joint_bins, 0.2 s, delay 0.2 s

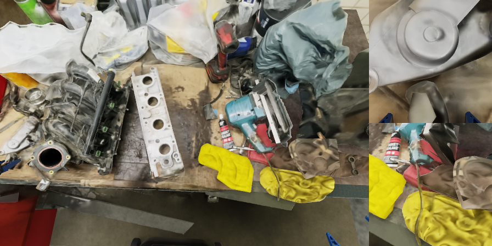R joints 49 -57 -95 -123 54 -77 67, 241 -414 244, 77 30 -57, 37 -93 1, 101. L joints 113 119 85 -54 -23 -53 -44, 387 617 18, 51 -11 -85, 8 -98 17, 53. Camera 291 -34 756, 35 2 -94, 5 -100 0

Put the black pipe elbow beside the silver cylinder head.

128 128 128 128 128 128 128 255 128 129 128 131 129 126 129 0
